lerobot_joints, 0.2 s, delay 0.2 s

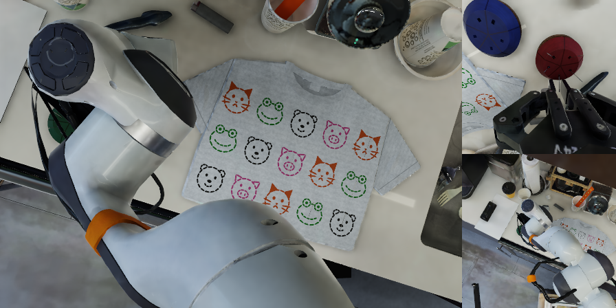R joints 37 39 -5 -100 -18 140 91, 588 333 226, 16 -18 -97, 71 71 -1, 17. Camera 439 300 1010, 1 -15 -99, 1 -99 15
{"j1.pos": 37.4, "j2.pos": 38.6, "j3.pos": -5.1, "j4.pos": -99.8, "j5.pos": -18.0, "j6.pos": 139.8, "j7.pos": 91.1, "grip.pos": 19}

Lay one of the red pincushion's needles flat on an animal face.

{"j1.pos": 37.1, "j2.pos": 39.3, "j3.pos": -5.0, "j4.pos": -99.2, "j5.pos": -17.9, "j6.pos": 140.5, "j7.pos": 91.1, "grip.pos": 19}
